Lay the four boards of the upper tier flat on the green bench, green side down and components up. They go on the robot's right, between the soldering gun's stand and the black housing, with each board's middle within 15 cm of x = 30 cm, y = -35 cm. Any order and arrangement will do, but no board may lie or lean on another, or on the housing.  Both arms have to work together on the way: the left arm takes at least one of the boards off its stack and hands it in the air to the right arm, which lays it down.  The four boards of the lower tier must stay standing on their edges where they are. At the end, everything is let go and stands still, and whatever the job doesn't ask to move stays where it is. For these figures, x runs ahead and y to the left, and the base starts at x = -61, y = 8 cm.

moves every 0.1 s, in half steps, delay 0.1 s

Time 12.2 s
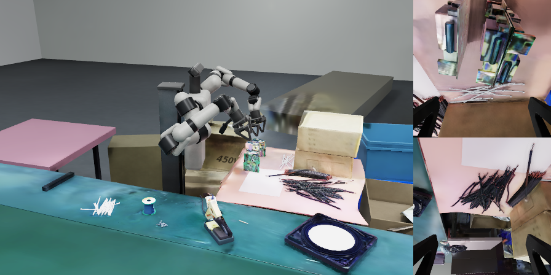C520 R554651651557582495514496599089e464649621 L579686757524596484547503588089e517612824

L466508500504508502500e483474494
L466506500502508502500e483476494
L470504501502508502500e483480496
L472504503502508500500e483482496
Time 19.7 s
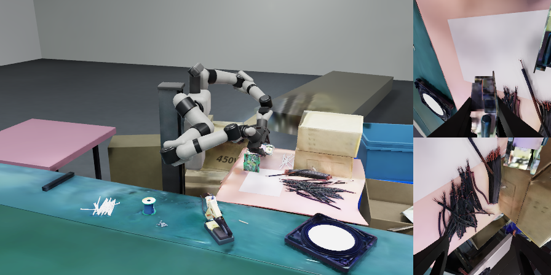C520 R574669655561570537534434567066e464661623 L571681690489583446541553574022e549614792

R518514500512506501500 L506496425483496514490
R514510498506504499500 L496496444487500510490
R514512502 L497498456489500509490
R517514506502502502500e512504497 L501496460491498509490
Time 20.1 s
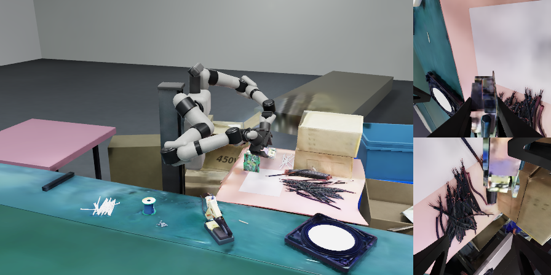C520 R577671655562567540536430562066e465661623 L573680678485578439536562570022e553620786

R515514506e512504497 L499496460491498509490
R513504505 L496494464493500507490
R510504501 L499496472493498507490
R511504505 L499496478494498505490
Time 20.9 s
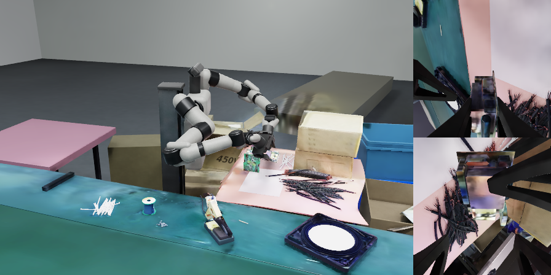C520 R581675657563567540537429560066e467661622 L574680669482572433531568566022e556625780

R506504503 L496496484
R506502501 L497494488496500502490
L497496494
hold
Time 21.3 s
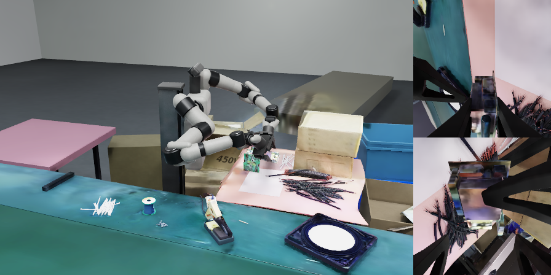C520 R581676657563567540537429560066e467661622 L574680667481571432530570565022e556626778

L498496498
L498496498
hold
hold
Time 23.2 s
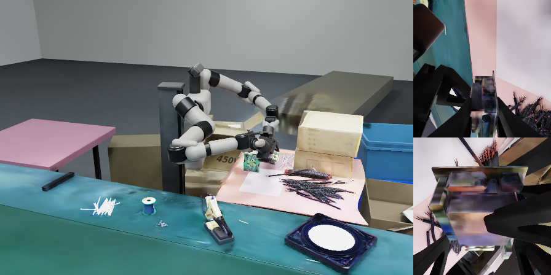C520 R587682660563566541535429561066e472657619 L574680666481571432529570565022e556626778

hold
R500500500500500500494
R500500500500498500494
R500500500500500500489
R498500502500498500489
R500500500500500500489
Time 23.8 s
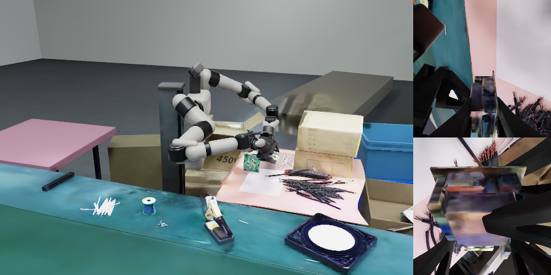C520 R587682660563566541535429561054e472657618 L574680666481571432529570565022e556626778

R500500502500500500489
R498500502500500500489
R500500500502500500494
R500500500500500500494
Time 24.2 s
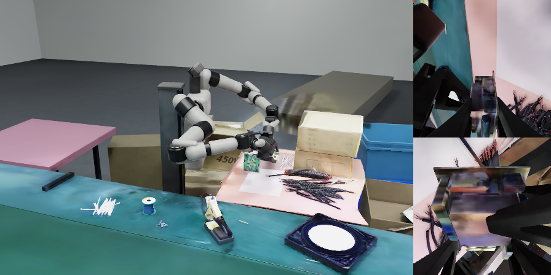C520 R587682660563566541535429561049e472657618 L574680666481571432529570565022e556626778

R500500500500500500494
R500500500500500500505
hold
hold
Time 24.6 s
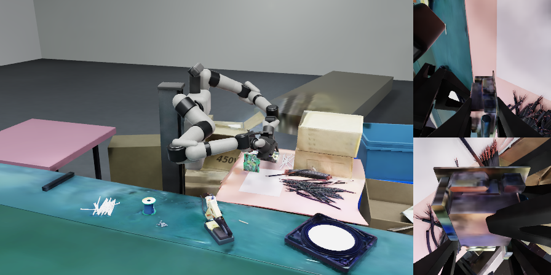C520 R587682660563566541535429561049e472657618 L574680666481571432529570565022e556626778

L500500502500500500520
L500498502500500500520
L500496504500500500516
L503496506
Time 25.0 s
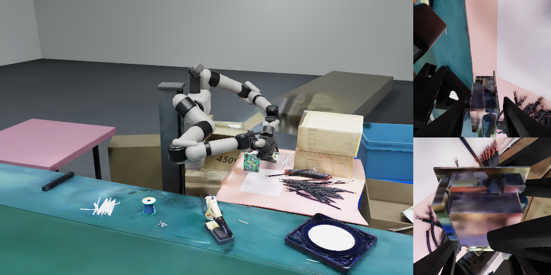C520 R587682660563566541535429561049e472657618 L574680666481570431529571565039e556626779

L505480530504500500500
L508466553504502498500
L511470547506502495500
R501506472494502505500 L508486549507500493500
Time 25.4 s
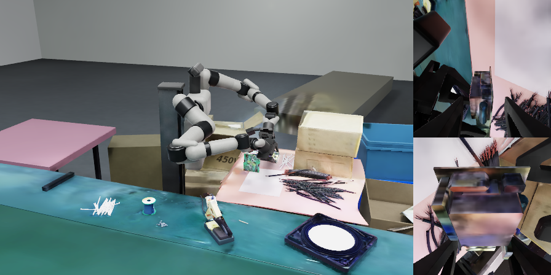C520 R587682660563566541535429561049e472657618 L575676672481571432529570565041e555623783

R501516441487504510500 L495496559511502491500
R503522423481508512500 L492500571513504488500
R503510451487504506500 L502506554511502493500
R503510453487504506500 L498508555511502493500
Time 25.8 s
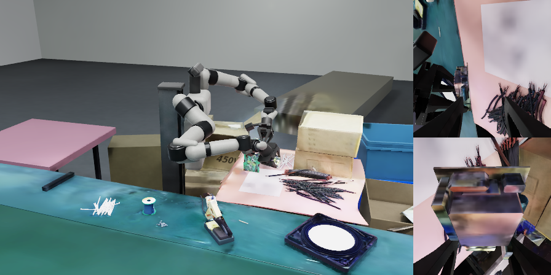C520 R587685651561572534541435564049e473655618 L574674682484575435532566568041e551617790

R503516437483504510500 L491512565515504488500
R505518421479506512500 L491514582519504486500
R505508451487504508500 L498508557513502490500
R503508453487504508500 L496508555513504490500
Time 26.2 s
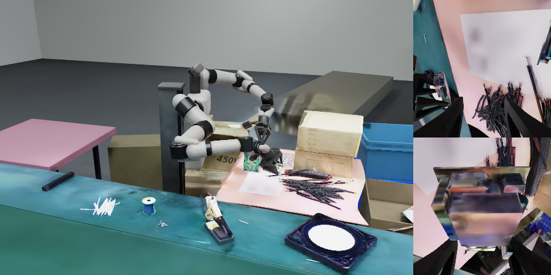C520 R588688639557578525547444568049e474653617 L573676693487580441536559572041e546613796

R501514439483504510500 L492512567515504488500
R505516421479506510500 L489514582517504488500
R503512451487504508500 L499508559511502491500
R501512454487504508500 L496506555511502491500
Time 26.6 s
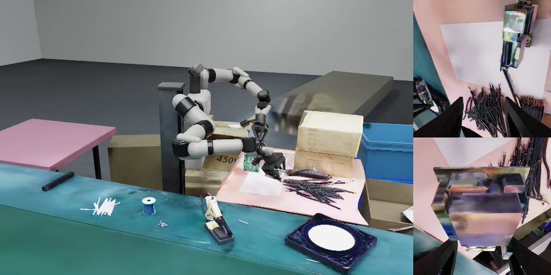C520 R589691627554583515553453571049e477650616 L571678705491585448541550576041e541609802

R501516439483504510500 L491508563513504488500
R503518421479506512500 L489510580517504488500
R505508451487504508500 L496506557511502493500
R505508453487504508500 L494506553511502493500
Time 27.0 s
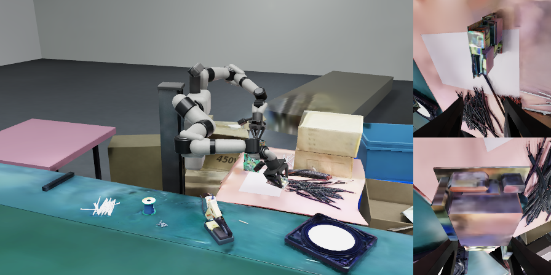C520 R589694615548587504558464573049e480646614 L570679716496589455545542579041e534605807

R503514439485504510500 L491508563515504488500
R503516423481506512500 L487510578517504488500
R505504453487502508500 L496504555511502493500
R507504455487502508500 L494506555511502493500
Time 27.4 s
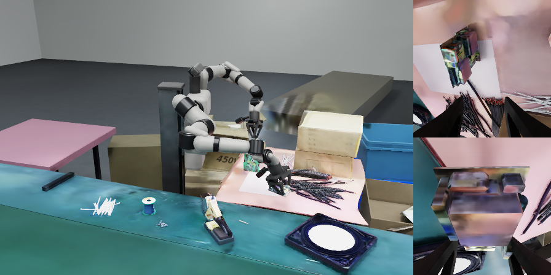C520 R589698604542590494563475574049e485640613 L568681728501593463549532581041e528602811

R505510439485506508500 L491508565513504488500
R503514421479508510500 L487510580515504490500
R506506451487504506500 L494504555511502493500
R505514457489504507500 L494504553511502493500
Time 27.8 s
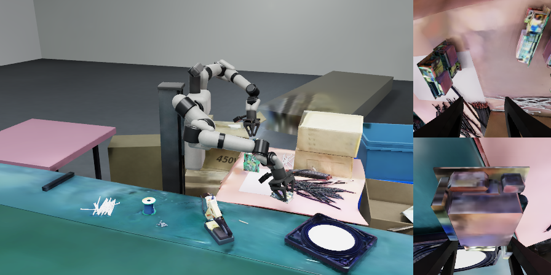C520 R590699592537592484566486574049e491634613 L566683739505595469552523582041e520600814

R502528447487506510500 L489508566513504490500
R499536436483506512500 L487510582517504488500
R502522464489502507500 L494504555511502493500
R502532482494502503500 L492504551511502493500
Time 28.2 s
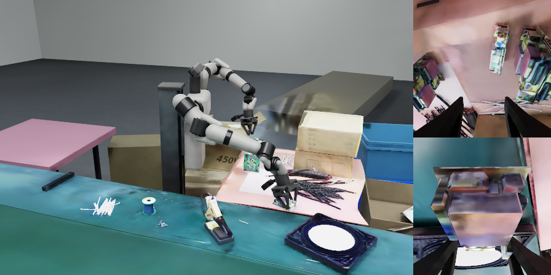C520 R591704583532592476569495572049e498628614 L565684751511597477555514582041e512598817

R501546488496502502500 L493508561513502490500
R494552487 L490508568513500492500
R497542490 L494504553511502493500
R499530494e527488509 L494510537507502495500
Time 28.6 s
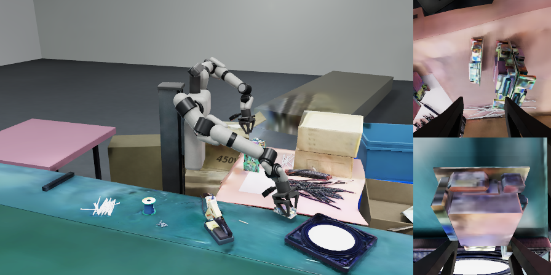C520 R591711580530592473569498572049e503628616 L563686761516597483556505582041e505597819

R500524498e525482507 L495516531507502495500
R502514500 L499516524506502495500
R517498504 L498514516
R508504503 L500512514504500498500
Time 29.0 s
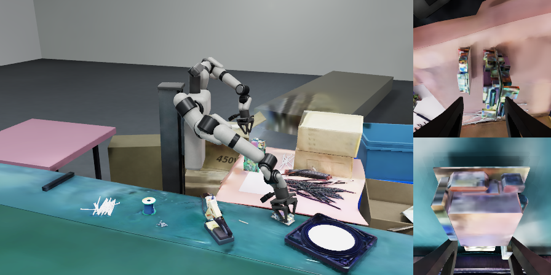C520 R589717579529592473570499572049e506627617 L563688767518597487558500581041e502597819

R504508500 L498512514
R502510500e517488506 L500510514
R504506500e519484508 L502508514504500498500e495492493
R502504498 L499508512e497492492
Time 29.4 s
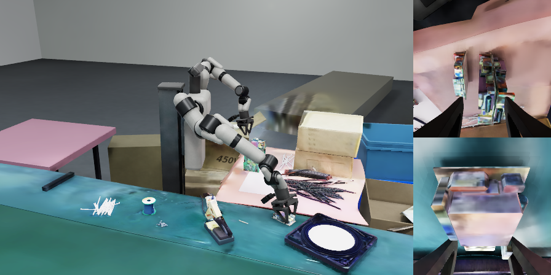C520 R590718579529592473570499572049e508627617 L562691769518598488558499582041e501597819

R506500501 L511498509503502494500
R506500501 L516494502503502494500
R504500502 L506498501
R504500502
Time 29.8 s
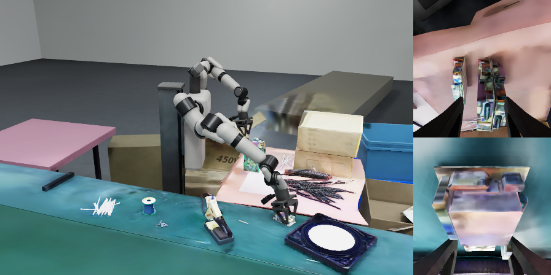C520 R590719579529592473570499572049e509626618 L561692770519598489558498582041e501597819

L504498504
L504498504
L504498504
L504498504
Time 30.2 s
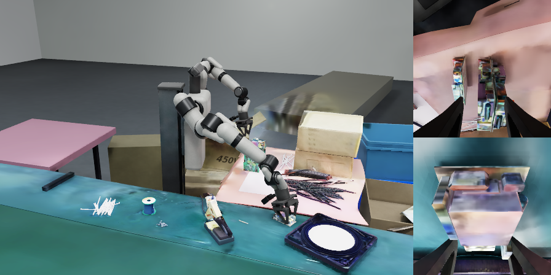C520 R590718579529592473570499572049e509626618 L562692770519598489558498581041e501597819

L502498502
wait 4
R500498500498500500519 L502510504498504498500
R500498500498500500519 L505522509498508498500
R500468500500500500513 L504540504
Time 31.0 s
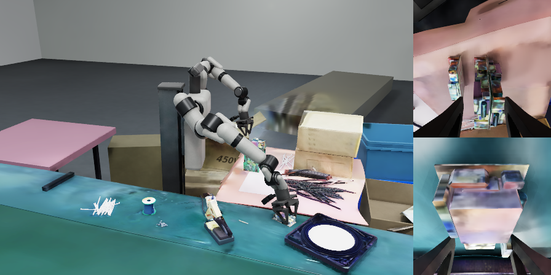C520 R591719579530592473570499572060e509625618 L563692771521597490560496580041e502597819

R498440498 L500554498
R502420498e482454498 L501552490
R504446496e490468499 L500534496
R498480500 L507516489
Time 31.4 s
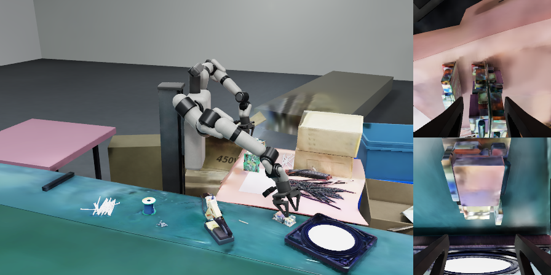C520 R592708579530591472570498572066e507620618 L565700770521597488561497579041e507599819

R492500501 L518506482
R492504501 L523504475
R492506499 L524502477
R492504499 L511504487
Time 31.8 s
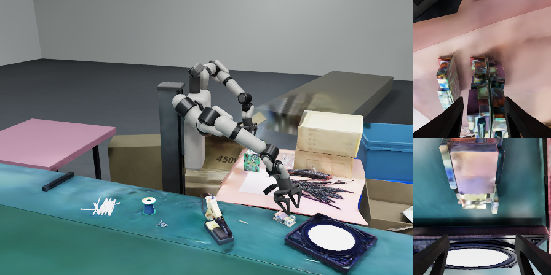C520 R592706579531591473570498572066e507619618 L569701767521597488561496579041e511601818

R496500500 L507504489
R496502498 L507506489
R496502498 L511504487
L505504489
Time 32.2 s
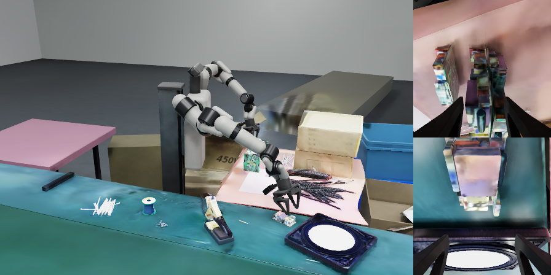C520 R591707579530591473570498572066e507619618 L572701765521597488561496579041e515602817

L502504496
L498504498
L496504500
L492504503
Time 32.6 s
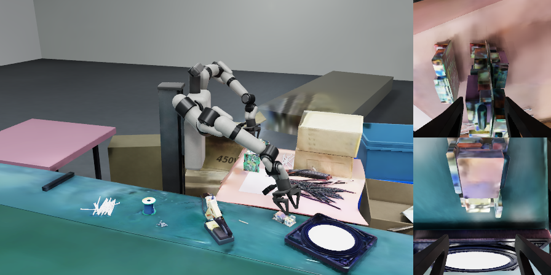C520 R591707579530591473570499572066e507619617 L573701764521597488561496579041e516602817

L489504505
L485504508
L487504512
L487506506
L490504501
L492504501
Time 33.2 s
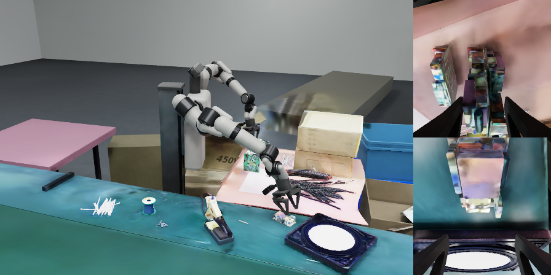C520 R591707579530591473570499572066e507619617 L572701765521597489560496580041e515602817

L492504501
L492504501
L492504501
L494502501
L496502500
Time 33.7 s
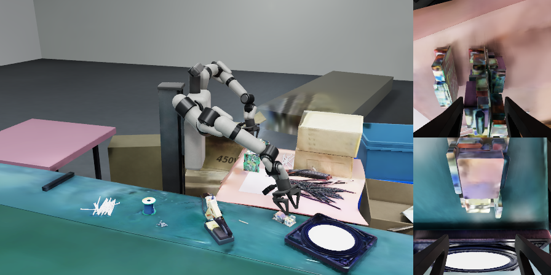C520 R591707579530592473570499572066e507619617 L572701765521597489561496580041e515602817

hold
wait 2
L494500499500500500468
L490500497500500500468
L494500499500500500481
